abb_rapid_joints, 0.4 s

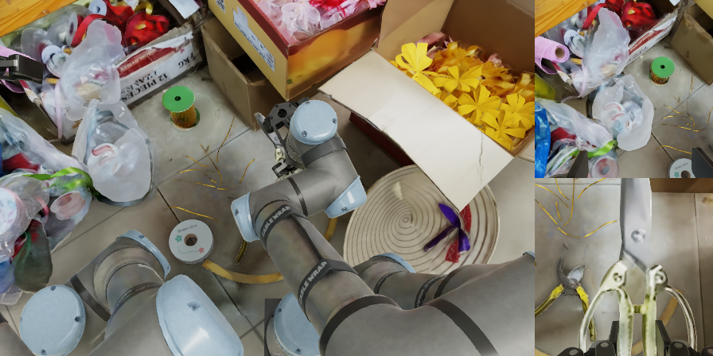R joints -65 -72 -147 -36 86 -11, 371 -216 280, 26 4 -97, 56 -82 11, 35. L joints -45 -54 -111 -86 71 42, 372 280 596, 45 -1 -89, -1 -100 1, 88. Camera -118 -168 1198, 44 2 -90, 1 -100 -2
T_ROB_R: MoveAbsJ [-65.3,-72.2,-147.1,-36.0,86.3,-11.1], vmax, fine, tool0;
T_ROB_R: g_MoveTo 34.6;
T_ROB_L: MoveAbsJ [-44.8,-54.0,-111.1,-86.0,71.2,42.0], vmax, fine, tool0;
T_ROB_L: g_MoveTo 87.6;

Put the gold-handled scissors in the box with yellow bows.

T_ROB_R: MoveAbsJ [-75.3,-57.9,-131.0,-63.6,82.6,-2.2], vmax, fine, tool0;
T_ROB_R: g_MoveTo 0.0;
